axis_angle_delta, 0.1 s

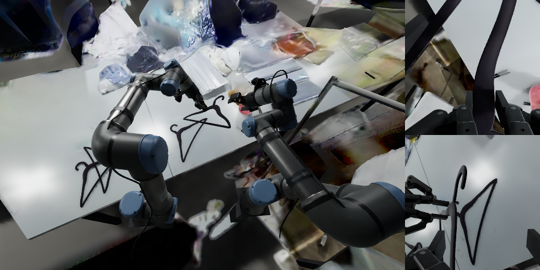R 420 -229 372, 43 48 -76, -14 -80 -58, 88. L 487 -77 292, -23 -52 -83, 97 -6 -23, 27. Camera -181 -19 1086, 52 -3 -85, -8 -100 -1

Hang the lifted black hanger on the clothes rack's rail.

right position: -0.7 4.7 -1.5; rotation: 0.96 0.30 0.00 16.4
left position: 0.0 0.0 0.0; gripper: 0.0
